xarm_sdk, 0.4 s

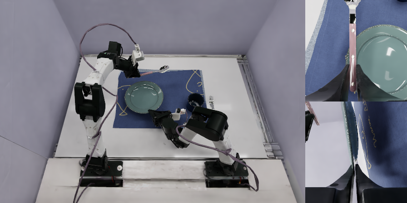R 291 64 69, 90 40 -18, -16 -8 -98, 4. L 472 135 168, 21 -80 -57, -96 -26 1, 12. Camera -178 53 960, 51 0 -86, 0 -100 0
right.set_servo_cartesian([291.3, 64.2, 69.4, -100.6, -0.5, -66.1])
right.set_gripper_position(38)
left.set_servo_cartesian([471.7, 135.0, 167.6, 178.6, -55.4, -73.5])
left.set_gripper_position(105)

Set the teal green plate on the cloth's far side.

right.set_servo_cartesian([340.3, 55.8, 96.8, -101.5, -0.4, -56.0])
right.set_gripper_position(0)
left.set_servo_cartesian([471.8, 135.0, 167.8, 178.6, -55.5, -73.5])
left.set_gripper_position(0)
